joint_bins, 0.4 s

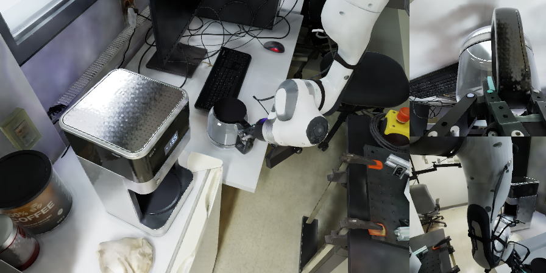R joints -39 45 22 -130 -148 135 155, 526 -172 -6, 56 -44 -70, 61 79 -1, 31. Camera 463 524 787, 18 -61 -77, -96 -29 0

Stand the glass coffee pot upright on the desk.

125 129 131 128 128 127 126 1
